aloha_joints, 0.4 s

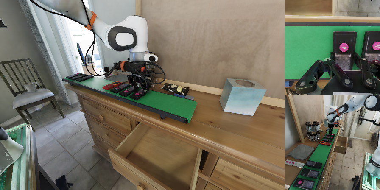R joints -19 23 2 -106 -1 128 -31, 606 -191 57, -1 1 -100, -24 97 1, 53. Camera 250 -611 335, 59 66 -47, 73 -68 -4
[-0.337, 0.394, 0.029, -1.844, -0.011, 2.235, -0.535, 0.61]

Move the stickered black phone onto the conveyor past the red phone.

[-0.334, 0.392, 0.028, -1.853, -0.015, 2.252, -0.531, 0.78]
